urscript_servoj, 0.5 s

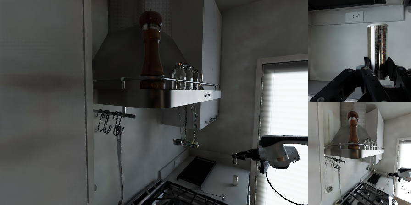R joints 70 -57 -89 -130 27 184 -89, 629 -280 336, 91 20 -36, -21 98 1, 31. Camera 11 718 796, 87 -48 -8, -48 -88 0
servoj([1.2168, -1.0018, -1.5537, -2.2771, 0.4731, 3.2121, -1.5599])
rq_move(164)

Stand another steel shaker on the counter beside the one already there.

servoj([1.3702, -1.2178, -1.7281, -2.1173, 0.3780, 3.2517, -1.6927])
rq_move(255)
